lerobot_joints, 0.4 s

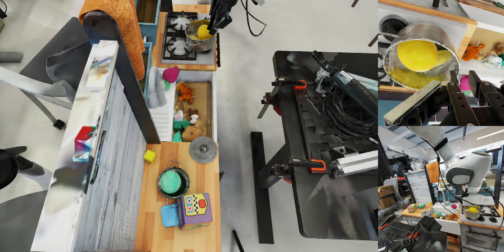R joints -40 45 4 -102 43 151 -91, 570 -353 143, 35 21 -91, -31 95 10, 24. Camera 600 366 775, 4 -45 -89, -100 -7 0
{"j1.pos": -39.5, "j2.pos": 45.3, "j3.pos": 4.2, "j4.pos": -102.5, "j5.pos": 42.7, "j6.pos": 151.1, "j7.pos": -91.0, "grip.pos": 26}

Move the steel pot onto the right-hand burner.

{"j1.pos": -39.0, "j2.pos": 49.9, "j3.pos": 4.7, "j4.pos": -98.2, "j5.pos": 43.0, "j6.pos": 151.4, "j7.pos": -90.8, "grip.pos": 27}
